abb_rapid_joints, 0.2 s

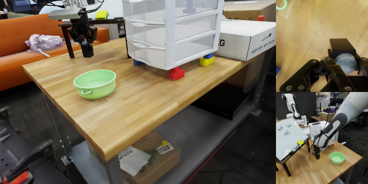R joints 21 33 -3 -110 1 146 1, 607 204 111, 6 0 -100, -28 96 -2, 36. Camera 105 -477 321, 67 55 -49, 59 -80 -9
MoveAbsJ [21.5,33.0,-3.0,-110.3,1.3,146.4,0.8], vmax, fine, tool0;
g_MoveTo 36.1;

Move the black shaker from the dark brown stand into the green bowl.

MoveAbsJ [18.3,25.1,-2.6,-122.6,2.3,150.6,-4.0], vmax, fine, tool0;
g_MoveTo 0.0;
